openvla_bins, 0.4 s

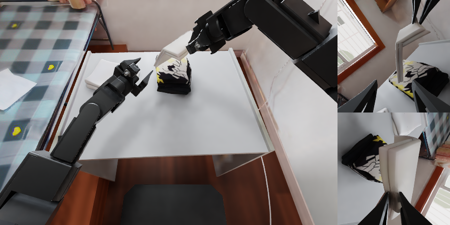R 81 -230 503, -49 -2 87, -55 -77 -33, 17. L -84 -156 514, 57 -70 43, 70 69 19, 54. Base. Camera 572, 0 -50 -86

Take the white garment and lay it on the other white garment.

125 129 126 129 127 127 0 132 127 126 128 132 126 139 128 128 128
